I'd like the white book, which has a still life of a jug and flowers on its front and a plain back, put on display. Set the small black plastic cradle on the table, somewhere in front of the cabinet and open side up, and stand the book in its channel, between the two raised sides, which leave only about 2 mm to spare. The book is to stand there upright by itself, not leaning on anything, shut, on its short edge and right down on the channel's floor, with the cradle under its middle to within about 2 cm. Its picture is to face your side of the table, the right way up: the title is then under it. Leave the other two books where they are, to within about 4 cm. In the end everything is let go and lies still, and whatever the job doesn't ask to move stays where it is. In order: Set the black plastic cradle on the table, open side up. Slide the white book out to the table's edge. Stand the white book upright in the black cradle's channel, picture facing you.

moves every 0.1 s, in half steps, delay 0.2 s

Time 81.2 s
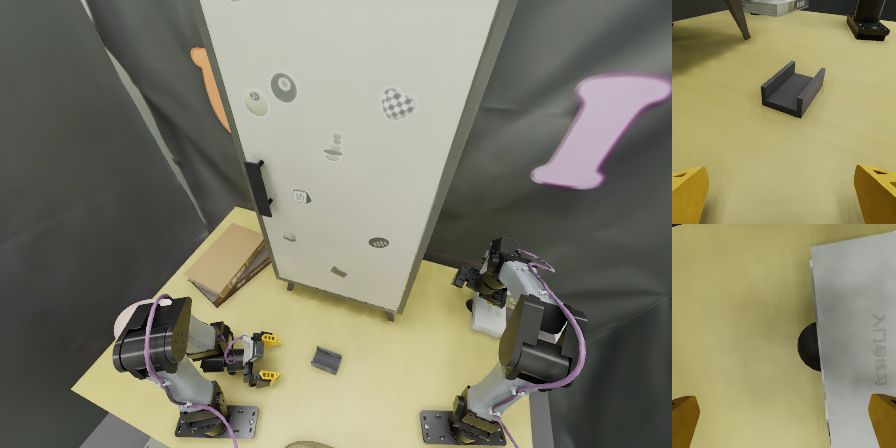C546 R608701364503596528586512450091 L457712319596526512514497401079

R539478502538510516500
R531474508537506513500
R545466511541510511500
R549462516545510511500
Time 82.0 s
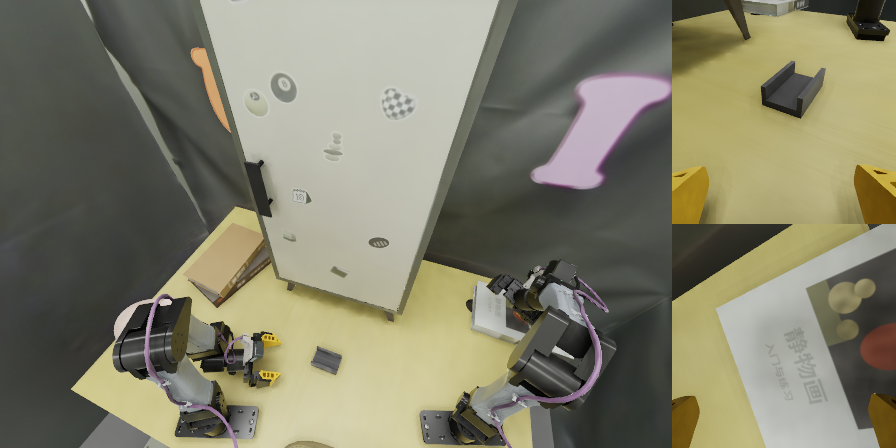C546 R628699357502589546570532436091 L457712319596526512514497401079

R551460510543508504500
R554462509544510506500
R543466512540506508500
R552474506540510508500
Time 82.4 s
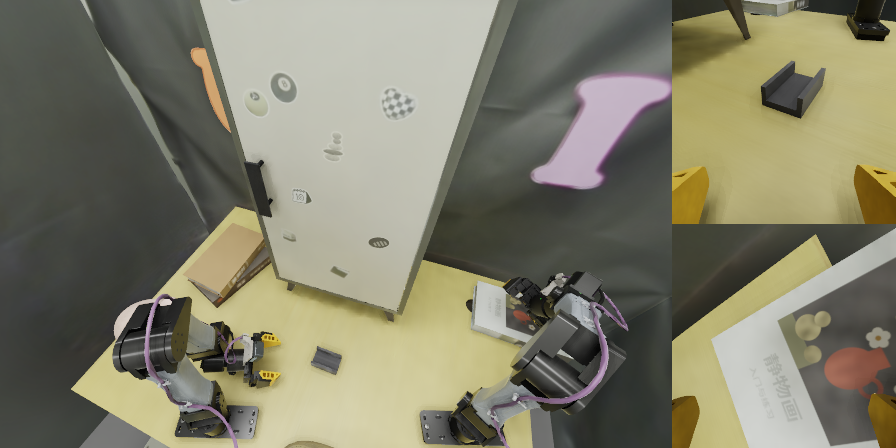C546 R638696354505582557563542435091 L457712319596526512514497401079

R553478504543510512500
R547486505538508511500
R553490497540508512500
R554490495543508512500
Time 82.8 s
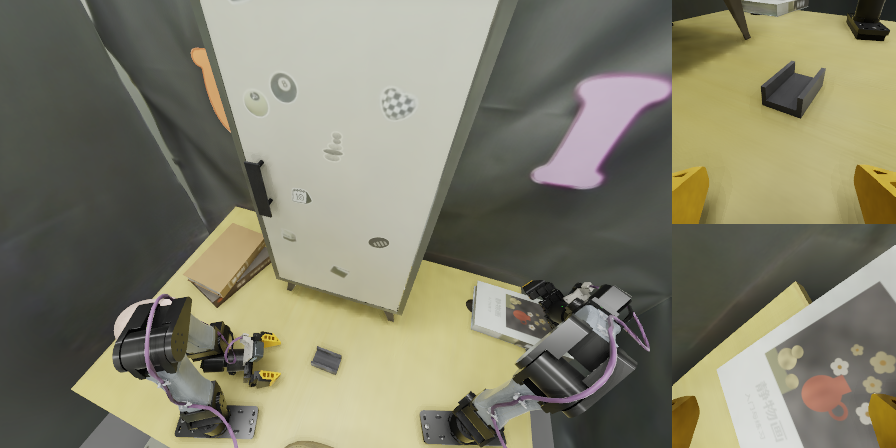C546 R648693351510573567555552435091 L457712319596526512514497401079

R544488498539504509500
R547492491541506511500
R549492487544506510500
R540494491539504509500
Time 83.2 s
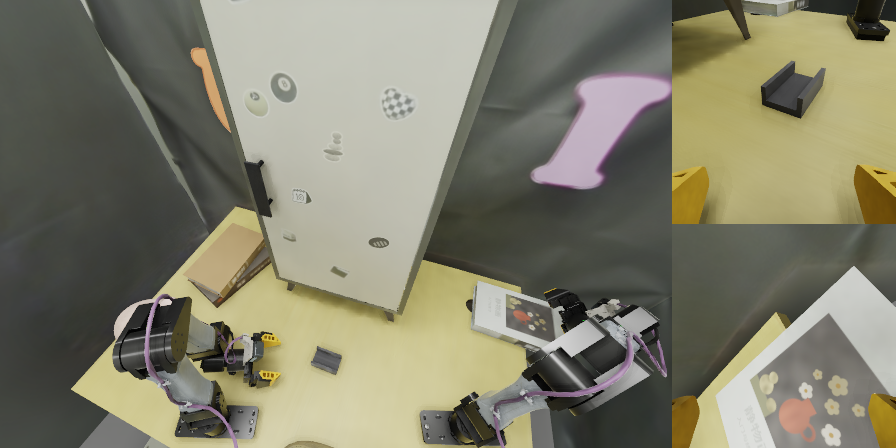C546 R659693346514565575545563437091 L457712319596526512514497401079

R539502481540506512500
R535506476544504513500
R523504484538500511500
R519514474539502514500
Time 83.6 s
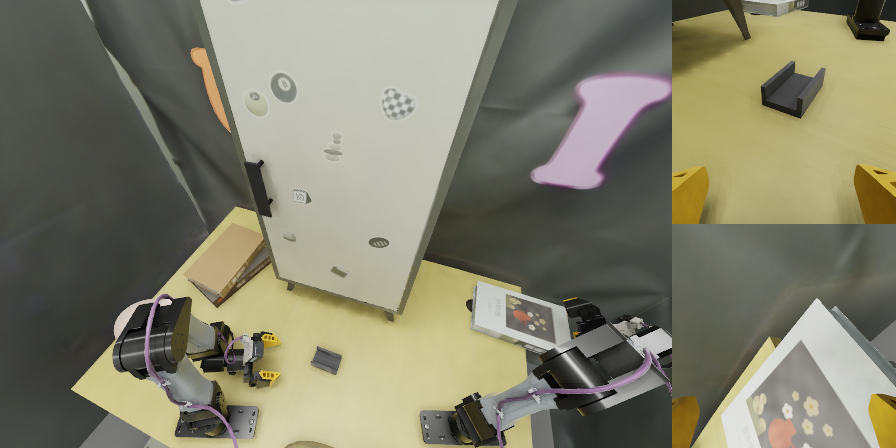C546 R668695340519556581535573442091 L457712319596526512514497401079

R513518473543502514500
R503532463547502519500
R494544455548504525500
R473542461547500524500
